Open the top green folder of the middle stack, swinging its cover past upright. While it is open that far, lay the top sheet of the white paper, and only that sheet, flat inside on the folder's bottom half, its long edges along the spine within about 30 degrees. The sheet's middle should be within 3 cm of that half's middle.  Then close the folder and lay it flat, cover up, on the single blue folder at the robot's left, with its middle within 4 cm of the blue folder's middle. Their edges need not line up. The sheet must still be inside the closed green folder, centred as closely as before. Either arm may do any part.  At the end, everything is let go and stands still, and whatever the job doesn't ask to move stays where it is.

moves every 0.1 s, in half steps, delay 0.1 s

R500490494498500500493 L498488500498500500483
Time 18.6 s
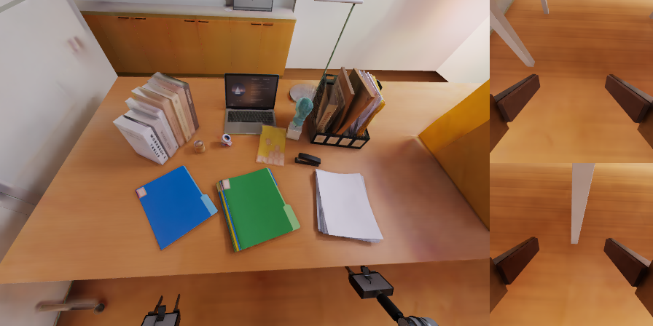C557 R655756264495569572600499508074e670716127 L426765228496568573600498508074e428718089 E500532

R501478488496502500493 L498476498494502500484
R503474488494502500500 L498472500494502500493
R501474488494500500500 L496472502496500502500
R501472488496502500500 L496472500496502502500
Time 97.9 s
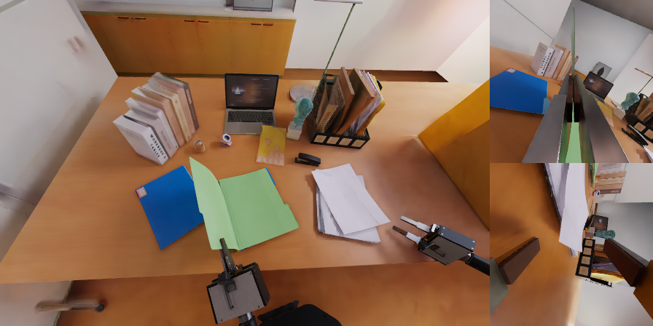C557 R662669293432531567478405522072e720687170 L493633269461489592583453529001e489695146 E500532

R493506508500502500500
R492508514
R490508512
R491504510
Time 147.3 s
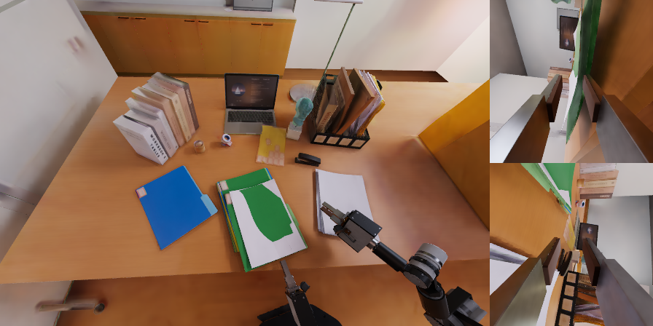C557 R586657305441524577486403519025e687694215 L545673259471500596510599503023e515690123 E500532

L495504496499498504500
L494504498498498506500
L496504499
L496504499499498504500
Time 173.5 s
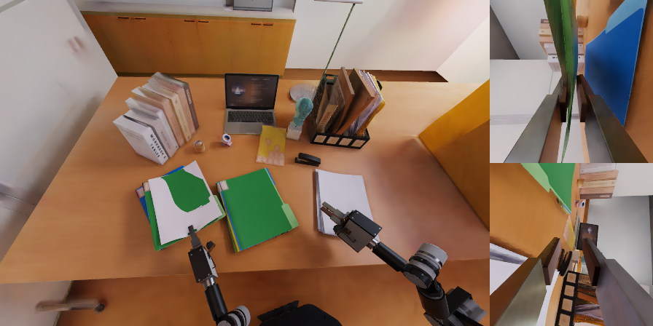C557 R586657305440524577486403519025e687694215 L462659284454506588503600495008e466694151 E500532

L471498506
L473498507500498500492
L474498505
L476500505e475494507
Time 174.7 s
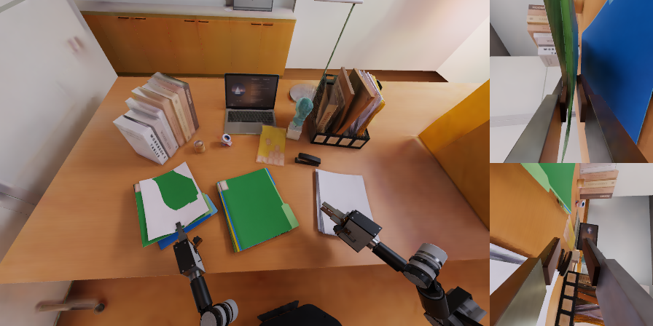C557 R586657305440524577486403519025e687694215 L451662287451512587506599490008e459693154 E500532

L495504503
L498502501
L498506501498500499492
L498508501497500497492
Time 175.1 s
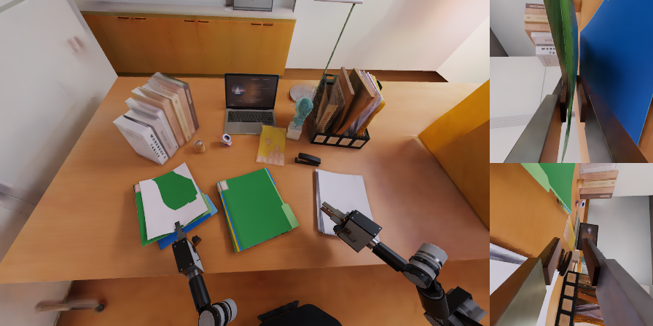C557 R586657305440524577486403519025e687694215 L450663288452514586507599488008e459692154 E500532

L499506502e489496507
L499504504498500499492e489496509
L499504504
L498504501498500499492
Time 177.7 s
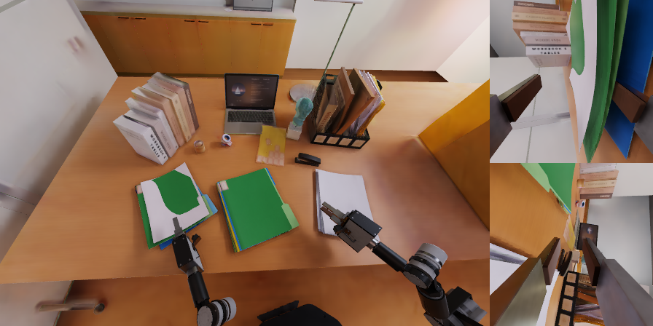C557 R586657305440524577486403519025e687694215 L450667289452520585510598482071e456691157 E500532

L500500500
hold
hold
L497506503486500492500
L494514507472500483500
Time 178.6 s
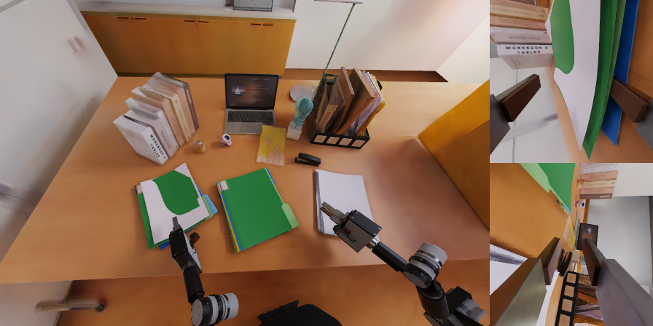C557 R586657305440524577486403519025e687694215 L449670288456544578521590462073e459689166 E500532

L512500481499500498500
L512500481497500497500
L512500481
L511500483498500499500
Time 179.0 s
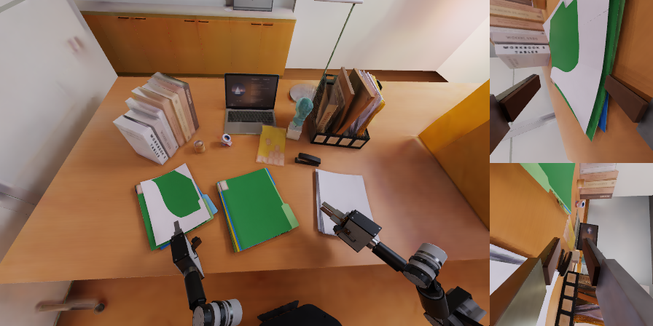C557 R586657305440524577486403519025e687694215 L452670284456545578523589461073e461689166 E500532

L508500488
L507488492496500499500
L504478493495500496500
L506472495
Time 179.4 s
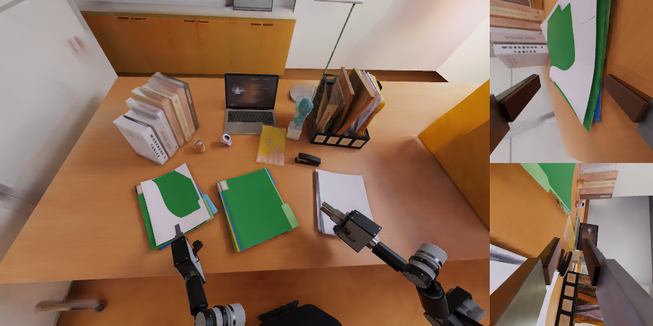C557 R586657305440524577486403519025e687694215 L453668281456548576524588458073e462689167 E500532

L504472495496500499500
L504472495494500498500e499488531
L506470495
L503478497499502498500
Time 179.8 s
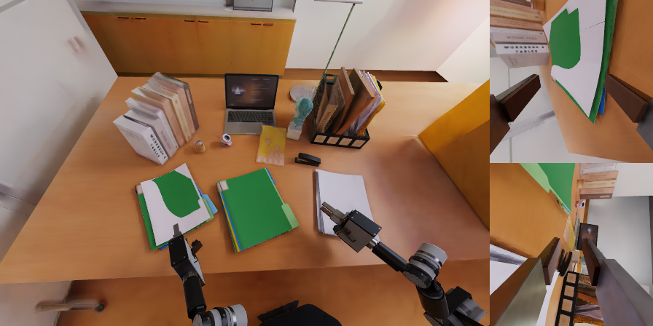C557 R586657305440524577486403519025e687694215 L454663280457551574525586456073e463687172 E500532

L502492499e541502504
Le520502497
Le512502495
Le512502495
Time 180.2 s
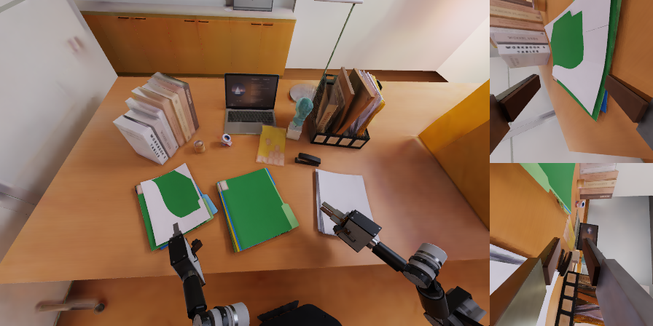C557 R586657305440524577486403519025e687694215 L454661280457552574525586455073e467687174 E500532

Le512502495
Le512502495
Le511502497
Le511502497
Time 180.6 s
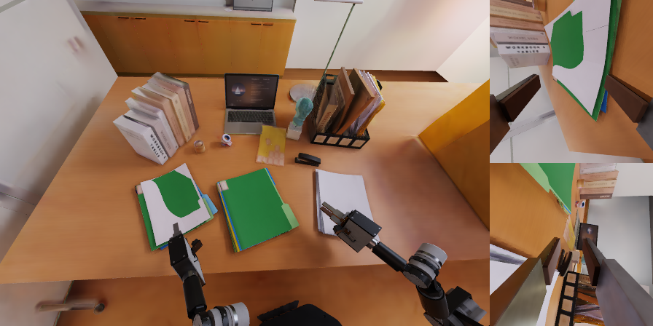C557 R586657305440524577486403519025e687694215 L454661280457552574525586455073e467687174 E500532

Le511502497
Le511502497
Le511502497
Le511502497
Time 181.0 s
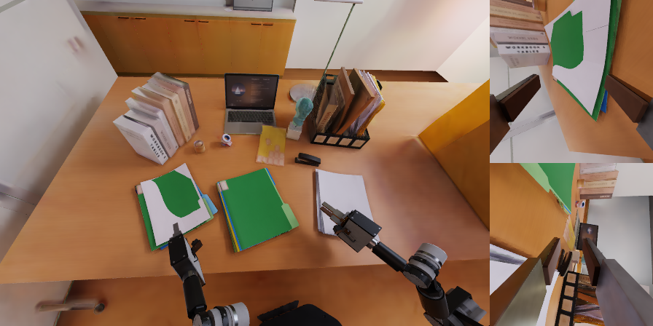C557 R586657305440524577486403519025e687694215 L454661280457552574525586455073e467687174 E500532

Le511502497
Le511502497
Le511502497
Le511502497
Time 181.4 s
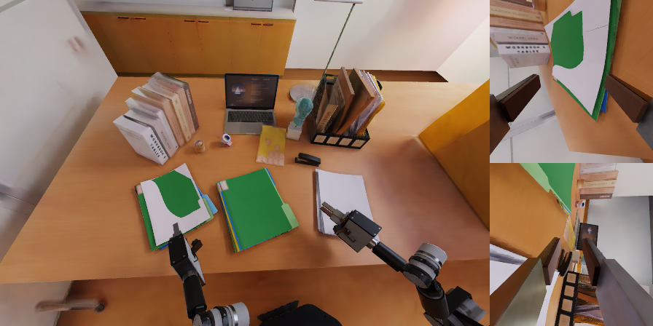C557 R586657305440524577486403519025e687694215 L454661280457552574525586455073e467687174 E500532

Le511502497
Le511502497
Le511502497
Le511502497
Le511502497
Le511502497
Le511502497
done
